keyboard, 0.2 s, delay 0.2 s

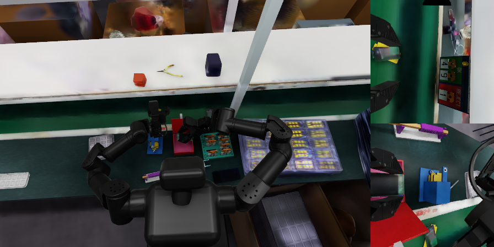R -48 1154 519, -64 77 0, -2 -2 100, 49. L -180 1092 681, -11 60 79, 99 1 13, 74. Camera 1274, -1 89 46, 100 2 0

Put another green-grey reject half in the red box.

R> d1 f22 s1 x19 L> a14 f41 w18 k4 q3 l1 z2
